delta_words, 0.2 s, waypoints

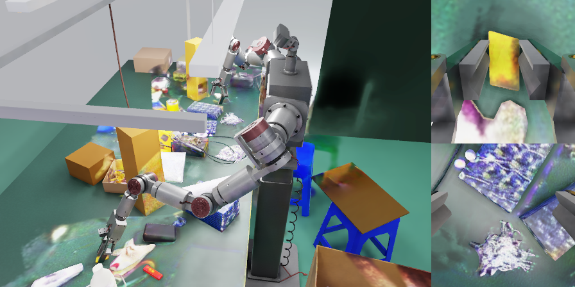R -1 954 1849, -30 95 2, -51 -18 84, 83. L -447 1131 877, -47 87 -18, -37 0 93, 26. Camera 1151, 0 56 83, 100 0 0

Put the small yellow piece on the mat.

R right 0 L close 22
